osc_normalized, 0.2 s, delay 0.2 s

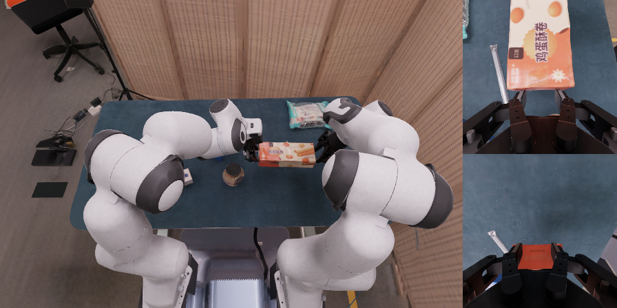R 454 -325 157, -1 42 -91, -100 -2 0, 45. L 446 -71 157, 0 -42 -91, -100 -2 1, 45. Camera -124 -10 1124, 50 4 -86, 6 -100 -1

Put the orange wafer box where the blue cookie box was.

[-0.011, -0.180, -0.002, -0.001, -0.003, -0.041, -0.06, 0.019, -0.181, 0.002, 0.005, 0.001, -0.037, -0.06]
